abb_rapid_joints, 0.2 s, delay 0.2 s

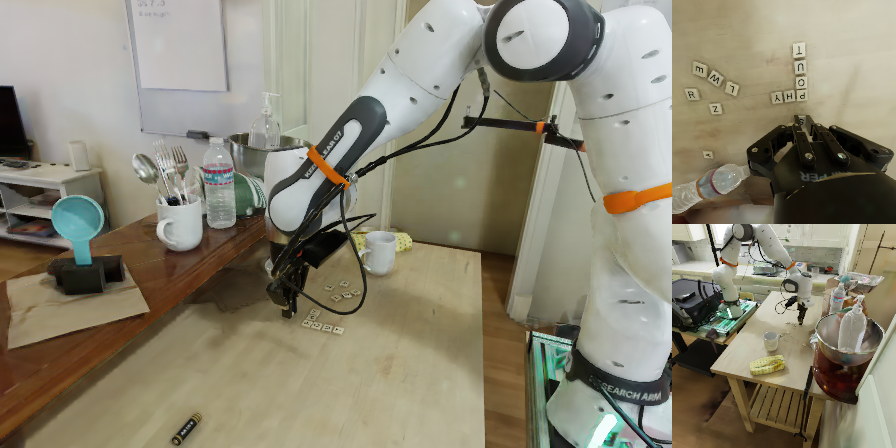R joints 11 25 -12 -120 10 144 -6, 575 -6 24, -1 1 -100, 4 100 1, 17. Camera 209 639 517, 36 -86 -37, -92 -40 4
MoveAbsJ [11.5,24.9,-12.3,-120.4,9.9,144.2,-6.4], vmax, fine, tool0;
g_MoveTo 17.2;

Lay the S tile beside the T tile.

MoveAbsJ [13.3,7.8,-14.4,-144.7,3.9,152.3,-7.5], vmax, fine, tool0;
g_MoveTo 6.8;
